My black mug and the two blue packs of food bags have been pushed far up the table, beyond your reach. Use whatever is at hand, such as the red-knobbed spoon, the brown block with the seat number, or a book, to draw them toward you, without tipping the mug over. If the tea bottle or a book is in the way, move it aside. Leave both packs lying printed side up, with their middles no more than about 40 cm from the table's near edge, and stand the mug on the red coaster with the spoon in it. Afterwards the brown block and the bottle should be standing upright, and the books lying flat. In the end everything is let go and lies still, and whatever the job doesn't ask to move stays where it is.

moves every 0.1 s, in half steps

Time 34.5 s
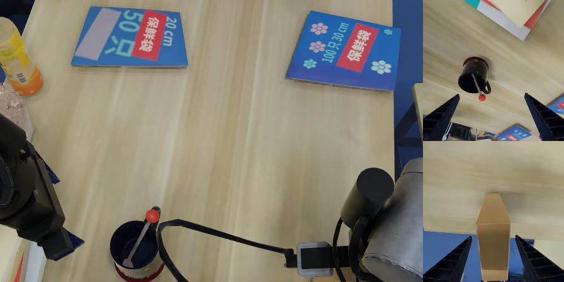C564 R559690289501600499501501600071e606608250 L451674308515599508453500588103e385596263

hold
hold
hold
R502502500500500500460
R502502500500500500460
R502500500498500498460
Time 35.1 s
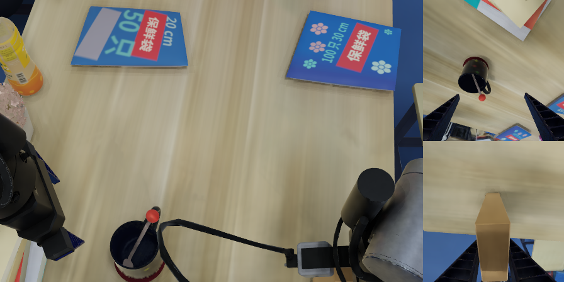C564 R559690289501600499501501600035e606608250 L451674308515599508453500588103e385596263

R500500500500500498462
R500500500500500500468
R500500500500500500470
R500500500500500500471
R500500500500500500471
R500478504
R500456506
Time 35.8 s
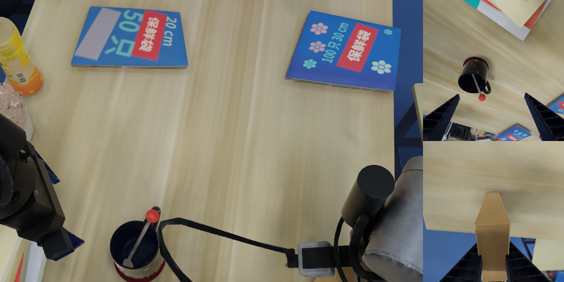C564 R560688288501600498501502600030e606607250 L451674308515599508453500588103e385596263

R503426532506500500490
R502408550512500499490
R505436570520502500490
R506472576524502500490
R508490574522502498490
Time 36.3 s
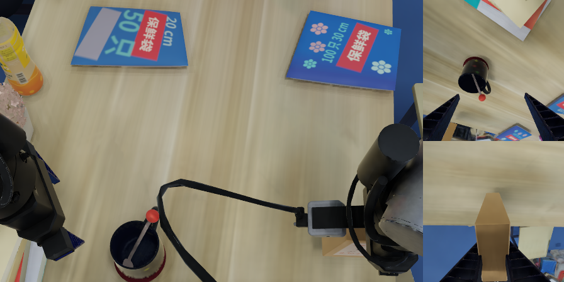C564 R561675303502599512503488599030e606601252 L451674308515599508453500588103e385596263

R502492548514500499490
R502498548514500501490
R503502566520500500490e494500506
R506504574522502498490
R502502546514502499490
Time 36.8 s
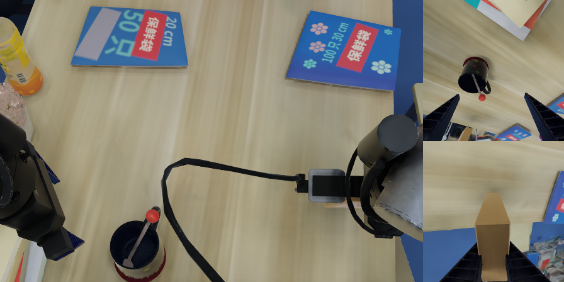C564 R563675317503596526503474596030e604602254 L451674308515599508453500588103e385596263

R502504546516502501490
R503506564520500500490
R505510570522502498490
R504506546514502499490
R501508544512502501490
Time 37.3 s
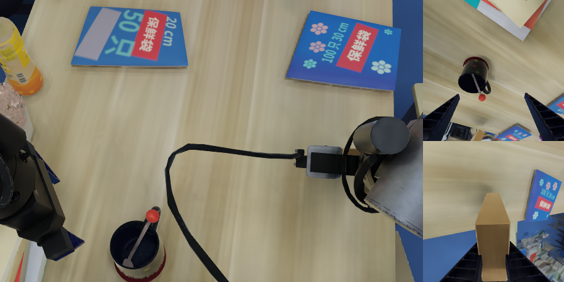C564 R564676332504591542504458591030e602605255 L451674308515599508453500588103e385596263

R505508564520500500490
R506512572522500498490
R504510546514502499490
R502510546514502501490
R505510564518502501490
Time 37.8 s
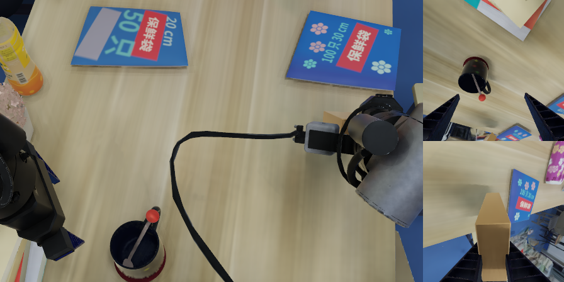C564 R565678347505582556505443582030e599610257 L451674308515599508453500588103e385596263

R505514570520502498490e475538508
R506510548514502499490e480530504
R504512546514502501490
R505510566520502500490
R503516570520502500490
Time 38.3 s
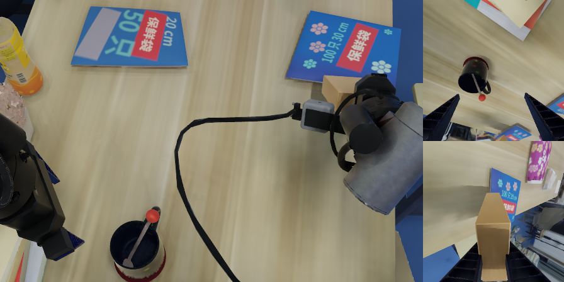C564 R566681363507572569505431572030e593617259 L451674308515599508453500588103e385596263

R506514546512502499490
R506512546512502499490
R504510556516502501490
R504510554516502501490
R505508544512502499490
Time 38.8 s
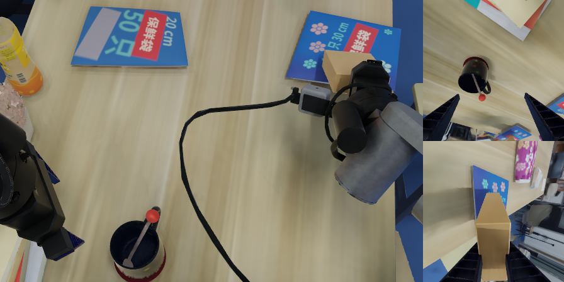C564 R568685376508563577505422563030e584622262 L451674308515599508453500588103e385596263

R503504532508500499490
R502500528508500499490
R502498526508502499490
R498498522506500502490
R500496520506500502490
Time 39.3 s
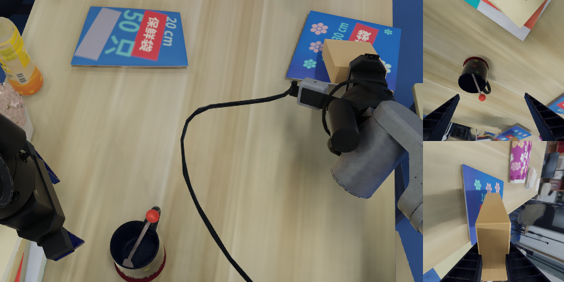C564 R569687381509558581505419558030e579624264 L451674308515599508453500588103e385596263

R501496516
R497498516504500502490
R497496516
R499496516504500500490
R499494512
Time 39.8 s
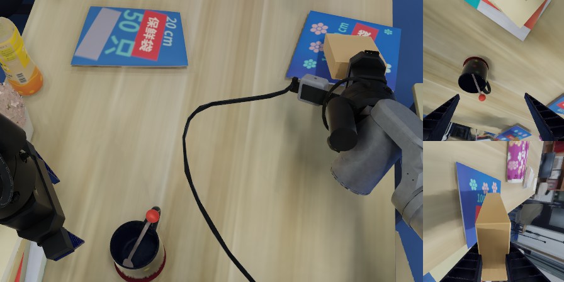C564 R569687384509557582505418556030e575624265 L451674308515599508453500588103e385596263

R496494506
R496494504
R496492504
R496494504
R496494504
R496494504
R498496502
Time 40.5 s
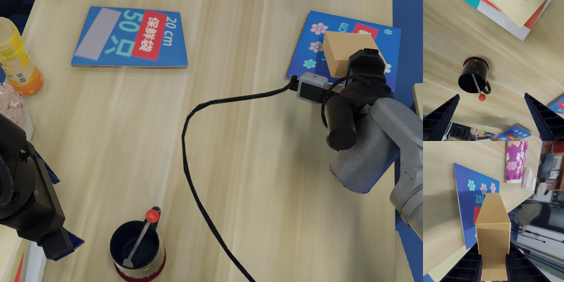C564 R569687385509556582505417556030e574624266 L451674308515599508453500588103e385596263

hold
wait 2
R500512500
R502522500
R504532498
R506538498
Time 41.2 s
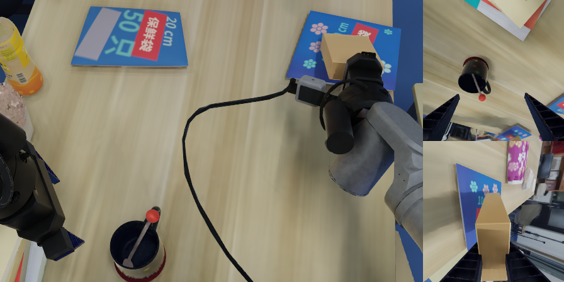C564 R568690385508555583505417555030e572625266 L451674308515599508453500588103e385596263

R506538498
R508536497
R500526474
R494516452494504500490
R487514433492502501490
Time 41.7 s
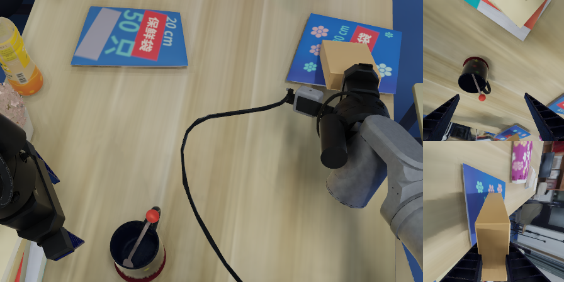C564 R568693381509556583505417555030e574628263 L451674308515599508453500588103e385596263

R480512423492500501490
R478512420492500503490
R476512420490500503490
R476512420490500501490
R476512420490500501490
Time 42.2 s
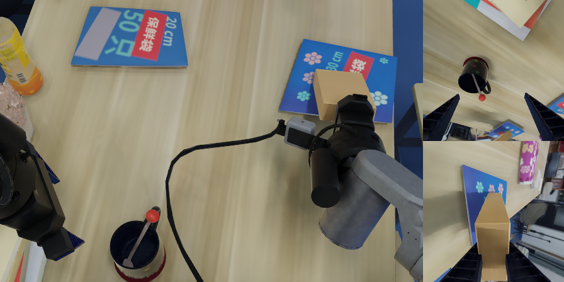C564 R563692364509560580506420559030e586631254 L451674308515599508453500588103e385596263

R478514420490500501490
R478514420492500501490e525518458
R477514418492498501490e521518458
R479512417490498501490
R488480445490500501490
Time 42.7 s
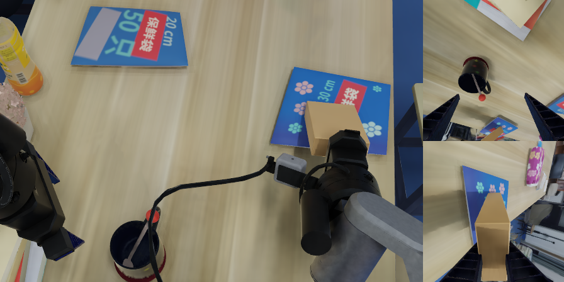C564 R558691347509564577506423563030e592633246 L451674308515599508453500588103e385596263

R494452468494500500490
R504454520498502500490
R511470557
R516480571498504500490
R520490571496506500490
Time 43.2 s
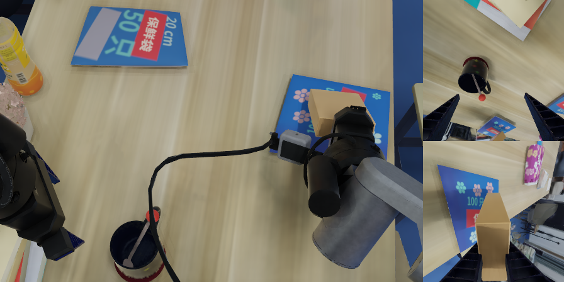C564 R559684354509567574508425566030e591628252 L451674308515599508453500588103e385596263

R518494575
R520500573498504498490
R514500547
R514498547500504500490e466496525
R514504553498504500490e460494529
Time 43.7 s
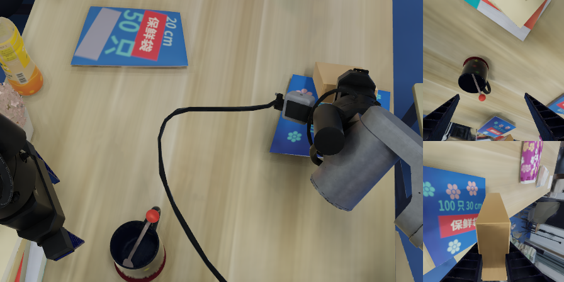C564 R562684369511568573510426567029e583625261 L451674308515599508453500588103e385596263

R514500553
R515500543
R512502529498504500490
R508500523
R506498522
